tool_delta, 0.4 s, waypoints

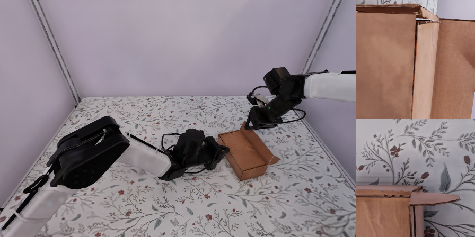R 265 473 511, -31 90 31, 94 23 26, 40. L 166 521 445, 86 26 44, 23 -97 12, 0. Camera 578, -1 64 77, 100 2 0

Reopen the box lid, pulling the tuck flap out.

R490500516500501499501 L499494500503499499500
